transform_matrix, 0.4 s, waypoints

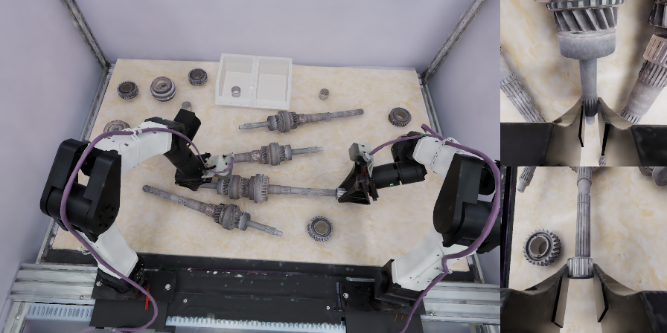R 250 -219 72, -5 88 -47, 97 -7 -23, 31. L 278 184 25, -10 -37 -92, -99 7 8, 17. Camera -81 16 840, 46 2 -89, 4 -100 0
right matrix: 0.236 0.971 -0.048 0.250 0.462 -0.069 0.884 -0.219 0.855 -0.231 -0.465 0.072; gripper: 0.031
left matrix: -0.037 -0.994 -0.105 0.278 -0.926 0.074 -0.370 0.184 0.375 0.083 -0.923 0.025; gripper: 0.017

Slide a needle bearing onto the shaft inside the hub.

right matrix: 0.238 0.969 -0.062 0.253 0.462 -0.057 0.885 -0.208 0.855 -0.239 -0.461 0.071; gripper: 0.020
left matrix: -0.039 -0.994 -0.102 0.279 -0.923 0.075 -0.378 0.182 0.384 0.079 -0.920 0.027; gripper: 0.000
